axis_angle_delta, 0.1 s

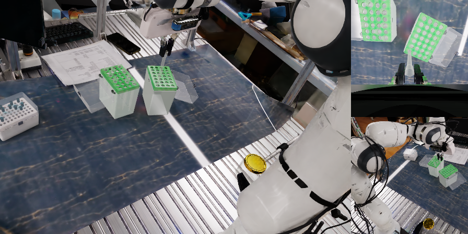R 552 -72 271, 0 0 -100, 9 -100 0, 14. Camera -51 442 774, 49 -53 -69, -55 -80 23

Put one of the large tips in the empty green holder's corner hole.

position: 0.1 -0.1 -2.9; rotation: 0.06 -1.00 -0.05 0.3; gripper: 0.8
